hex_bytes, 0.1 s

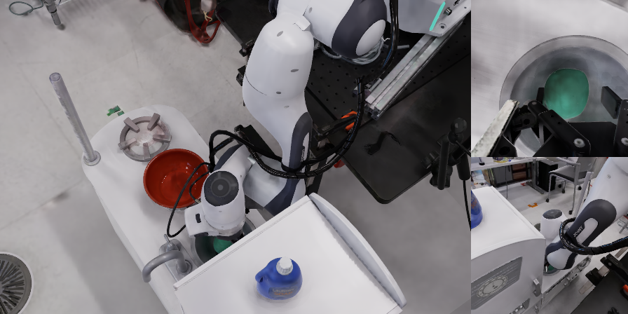R -15 1395 498, 4 100 5, 84 0 -54, 72. Camera 1381, 0 89 46, 100 0 0

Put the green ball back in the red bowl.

7FF8008258008008002EB
